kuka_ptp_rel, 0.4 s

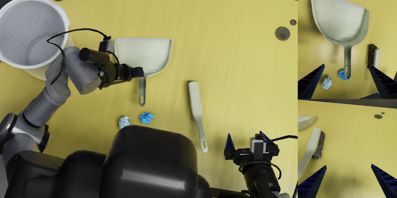R joints 48 -55 1 -132 -18 10 -69, 252 -316 115, 80 22 -57, 26 -96 0, 103. L joints -25 32 -15 -120 49 94 30, 362 99 144, 27 -38 -88, 24 -86 45, 103. Camera 80 -23 1300, 19 4 -98, 19 -98 0

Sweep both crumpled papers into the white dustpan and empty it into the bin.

R: PTP_REL {A1 -1.95, A2 -5.76, A3 -1.75, A4 -5.59, A5 -4.88, A6 9.64, A7 3.93}
L: PTP_REL {A1 -0.05, A2 0.08, A3 -0.04, A4 0.00, A5 0.06, A6 0.07, A7 -0.07}
L: GRIP(102.8)
